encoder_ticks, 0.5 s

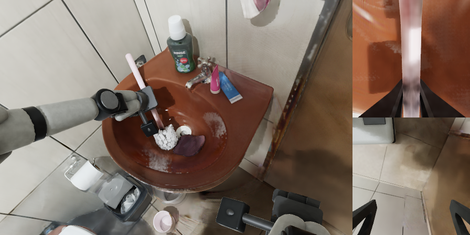R joints -55 73 -73 -140 -7 58 -58, 317 -193 82, 3 -2 -100, 100 -3 3, 89. L joints -60 21 -88 -41 -43 -5 -23, 602 247 -37, 54 11 -83, -52 82 -23, 18. Camera 262 -112 559, 43 35 -83, 35 -92 -20
1420,2879,1212,450,1966,2713,1384,89,1362,2286,1045,1577,1560,1995,1792,18

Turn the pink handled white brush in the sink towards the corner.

1420,2879,1212,450,1966,2713,1384,89,1364,2284,1046,1579,1559,1995,1792,33
